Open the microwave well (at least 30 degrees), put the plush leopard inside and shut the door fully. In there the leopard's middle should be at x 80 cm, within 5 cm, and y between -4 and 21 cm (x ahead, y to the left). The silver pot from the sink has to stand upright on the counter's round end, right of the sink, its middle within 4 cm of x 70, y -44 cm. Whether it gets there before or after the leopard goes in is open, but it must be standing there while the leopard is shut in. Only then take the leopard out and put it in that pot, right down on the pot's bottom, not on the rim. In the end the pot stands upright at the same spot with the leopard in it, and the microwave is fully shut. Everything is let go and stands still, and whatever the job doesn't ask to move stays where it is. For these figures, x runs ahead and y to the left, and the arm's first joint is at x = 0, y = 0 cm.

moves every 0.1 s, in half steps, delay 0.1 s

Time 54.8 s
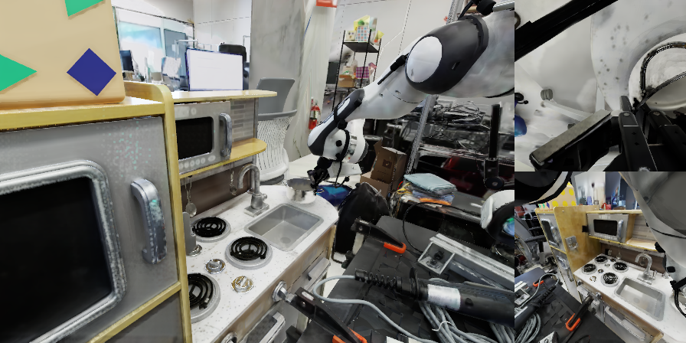C521 R564608488481591536409498458007e592494366

R501516502500504496494
R500514500
R500510500
R503506501
R504502500
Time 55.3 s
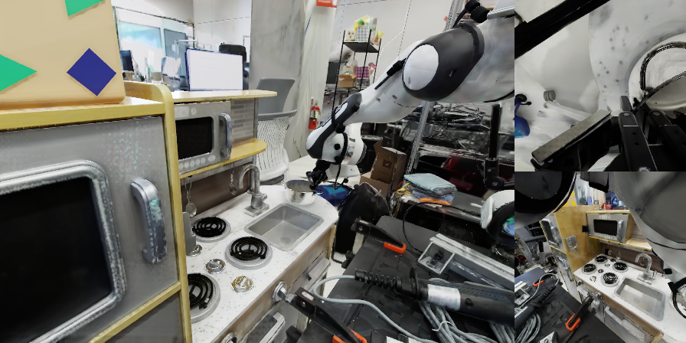C521 R564610489483591537409499460007e591496365

R506502500
R504502498
R504502498
R504502498
R504502498
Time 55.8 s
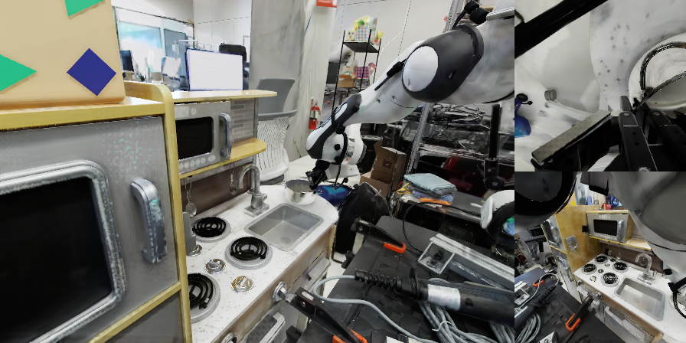C521 R564610489484591537408500460007e591496365

R504502498
R503502497
R503502497
R503502497
R503502497
R501502497
R501502497
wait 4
R499500498500500500539
R499498498500500500539
R504460494500500500536
R508418492503500501527
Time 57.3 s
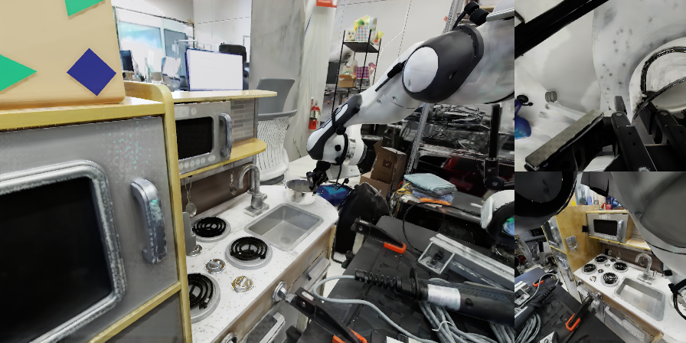C521 R565611489484592536409500460023e591495365

R497378477503498501518
R487350460503496501510
R456352425500490500500
R430364395498484501500
R438404404500486500500
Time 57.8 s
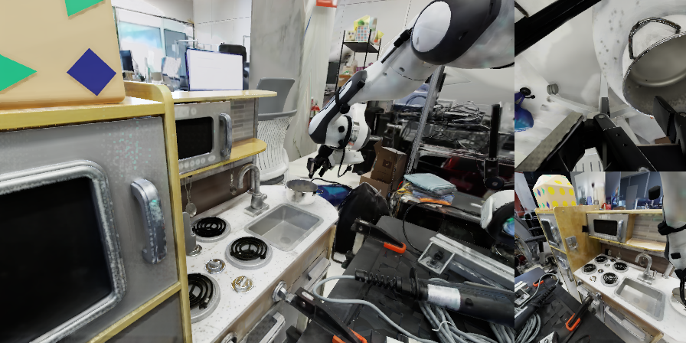C521 R563595487483591537409500459046e591479365

R443424405500488500500
R453434413502490499500
R452434416504488498500
R461438432504490498500
R455432434504490500500
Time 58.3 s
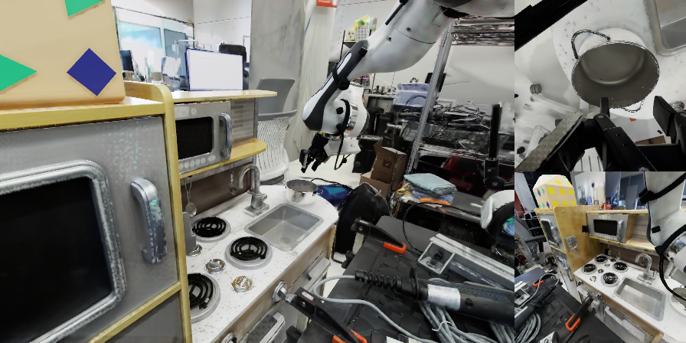C521 R552585473481592533412499452046e588461360

R453428433504490500500
R447424429504488500500
R456432441506490500500
R453430439506490500500
R452428438506490500500
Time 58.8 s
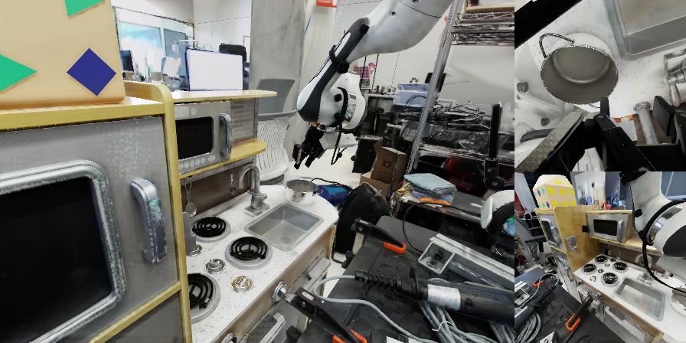C521 R543578462479593531415499447046e585451355

R448426433506490500500
R457432444507492501500
R456430442507492501500
R456430441505492502500
R449426435505492502500
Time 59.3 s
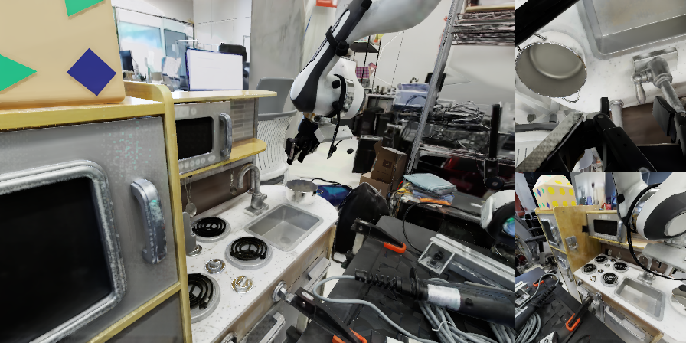C521 R534570452478593529419499442046e583442349

R455434445505494502500
R452432442505494502500
R450430438505494502500
R446426434505494502500
R455434445505496502500
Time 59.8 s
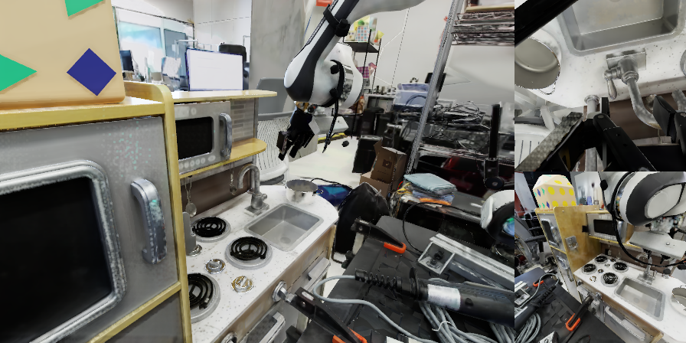C521 R525563442476593528423499436046e581435342

R456432442505496502500
R456430442504496500500
R452426438503494501500
R460434445e507456449
R458432442503496501500
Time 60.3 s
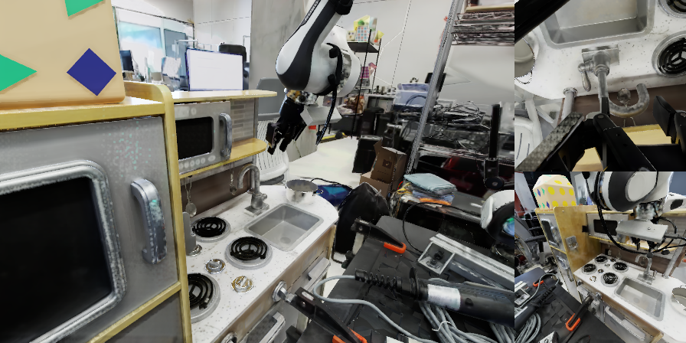C521 R516555432475593527426500432046e579429335

R457432440501494502500
R450428432501494502500
R456436441
R453432439501494502500
R454432437501494502500
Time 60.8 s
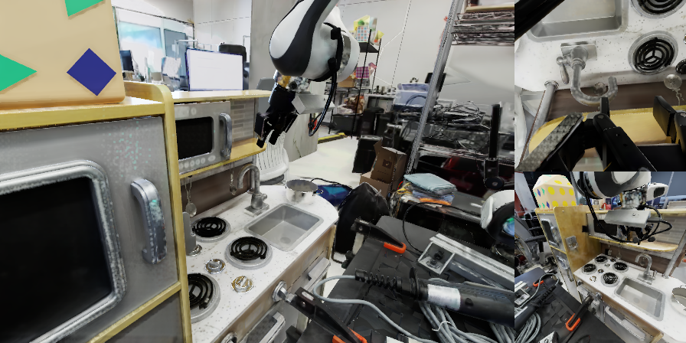C521 R507548422474593526430500429046e579424328

R451428434501492502500
R459436443
R452436447501496502500
R443438452501496502500
R438438455501494502500
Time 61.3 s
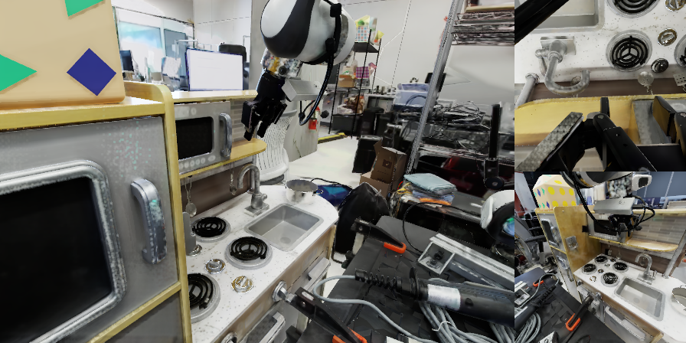C521 R498541412473593524434500425046e579421322

R453448470
R452458494
R453466513
R451472523
R448478526
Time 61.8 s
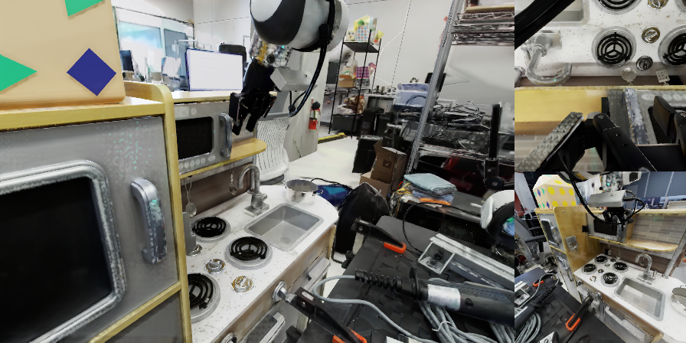C521 R491536407472593523437500423046e579419319

R448482526
R450486525
R454484524
R455484523
R457482522
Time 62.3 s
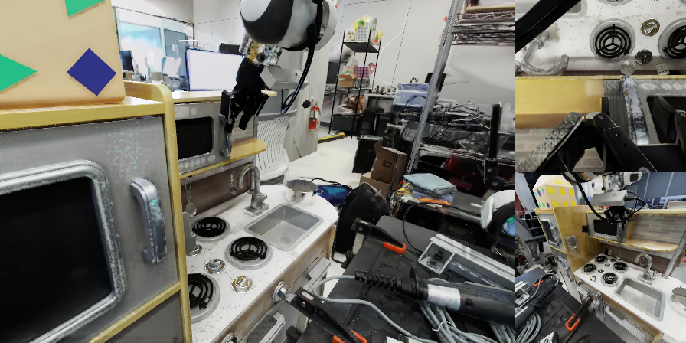C521 R487536409472593523437500423046e576421321

R459482521
R464482517
R469482515
R473482513
R476482510
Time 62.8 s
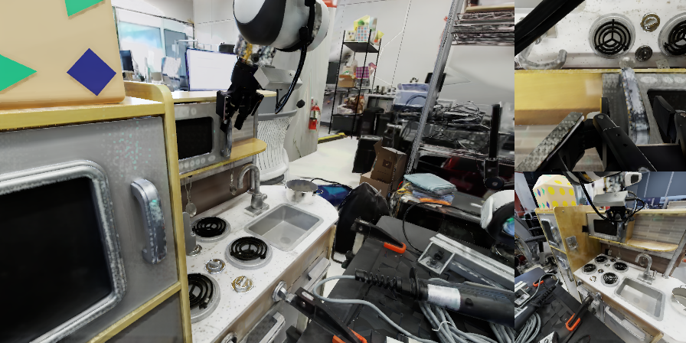C521 R484536411472593523437500423046e575423322

R478480509
R481484506
R487490505
R493496503
hold
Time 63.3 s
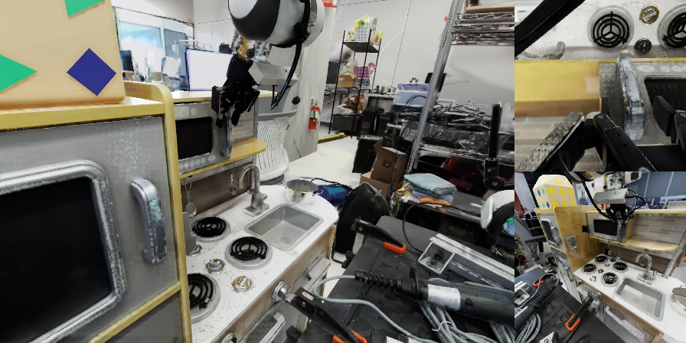C521 R481534412471593524436500423046e574423322

hold
hold
hold
hold
hold
R502498499500500500460
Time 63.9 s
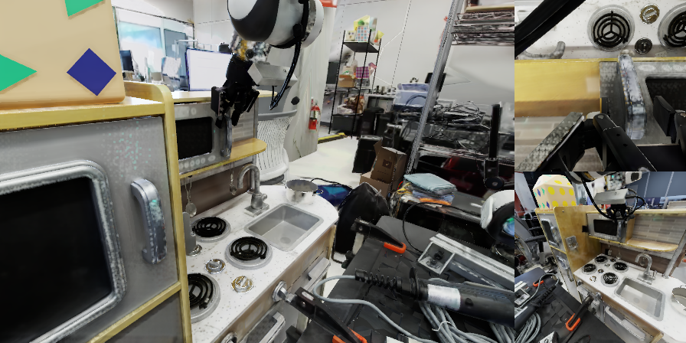C521 R481534412471593524436500423046e573424322

R502498499500500500460
R502498499500500500460
R502498499500500500467
R502498499500500500477
R502498499500500500482
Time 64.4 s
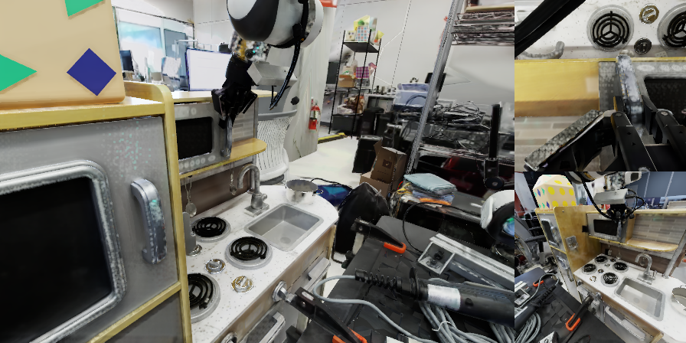C521 R481534412471593524436500423019e573424322

R502498499500500500482
R502498499500500500482
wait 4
R512498488500506500490
R524498479500512500490
R542498454500524500490
R558498432500534500490
R559498430501534502490
R559498419502536504490
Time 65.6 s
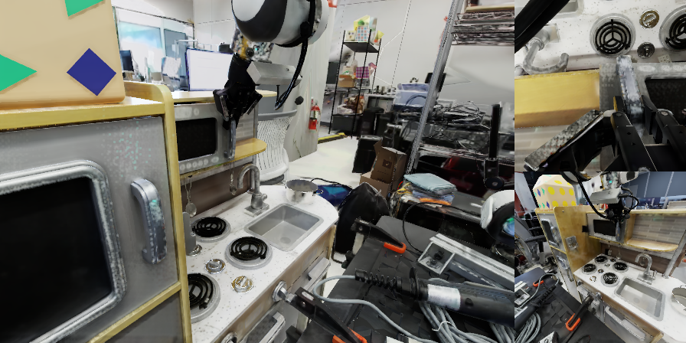C521 R485534408476593526428501430019e574421318

R560498410504538505490
R551498416504534505490
R548498408502534506490
R544498403500534506490
R538496410500530506490
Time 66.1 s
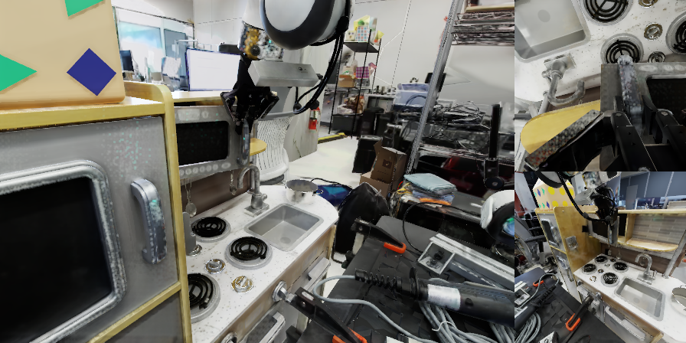C521 R493534395484593532414502449019e579415309

R533496404500532506490
R530496396500534504490
R526496402498532505490
R521496396498532505490
R515496392498534505490
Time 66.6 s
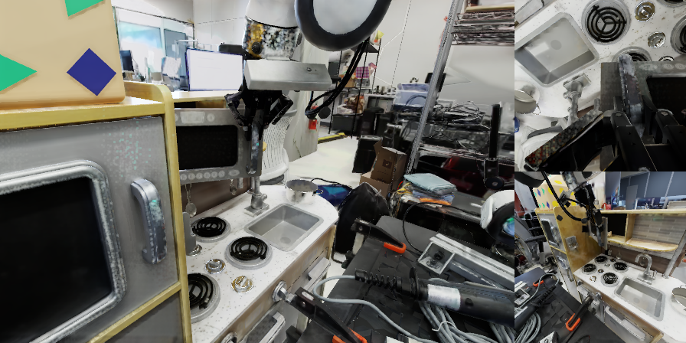C521 R499534381490593537405502470019e585411302

R511496402500530504490
R506496396500532504490
R500496392500534504490
R498496401499530503490
R491496400500530504490
